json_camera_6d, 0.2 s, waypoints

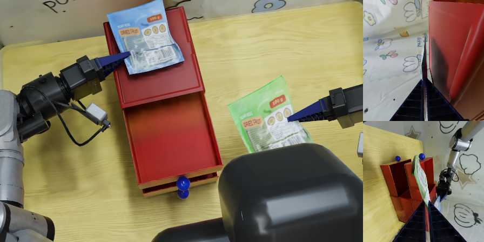R 222 -2 998, -89 32 34, -42 -24 -87, 8. L -118 -141 1093, 88 -43 18, -6 27 96, 6. Camera 1266, 0 -27 -96
{"right": {"position": [0.222, -0.002, 0.998], "rotation": [0.195, 0.917, -0.348, -0.419, -0.243, -0.875], "gripper": 0.008}, "left": {"position": [-0.118, -0.141, 1.093], "rotation": [0.461, 0.861, -0.212, -0.064, 0.271, 0.961], "gripper": 0.006}}

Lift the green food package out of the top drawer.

{"right": {"position": [0.223, -0.001, 0.999], "rotation": [0.192, 0.916, -0.352, -0.420, -0.248, -0.873], "gripper": 0.000}, "left": {"position": [-0.118, -0.135, 1.099], "rotation": [0.459, 0.860, -0.223, -0.079, 0.290, 0.954], "gripper": 0.000}}
